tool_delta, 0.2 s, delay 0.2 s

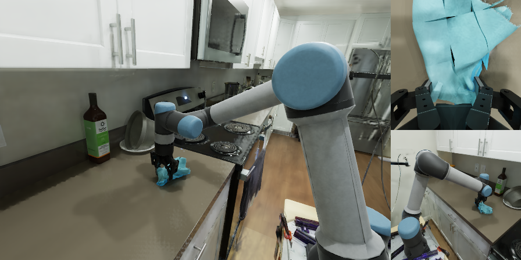R -101 454 681, 0 100 0, 83 0 -56, 55. Camera 480, 2 34 94, 100 -7 0

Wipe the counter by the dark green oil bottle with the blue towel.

R465506498500500500493
